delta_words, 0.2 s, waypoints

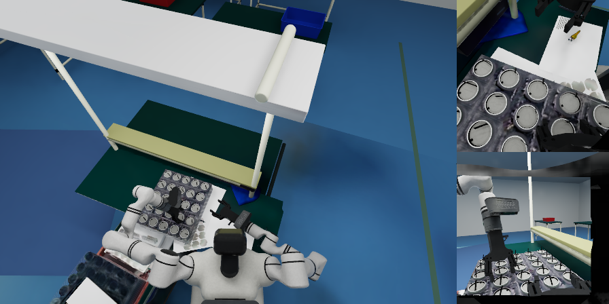R -50 1214 446, -80 18 58, 59 0 81, 61. L -243 1275 420, 38 92 0, 5 -3 -100, 61. Camera 1387, 1 84 55, 100 -1 0

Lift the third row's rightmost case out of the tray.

R right 0 tipaway 0 open 1 L right 12 up 11 away 10 tipnear 1 ccw 5 tipleft 6 open 1
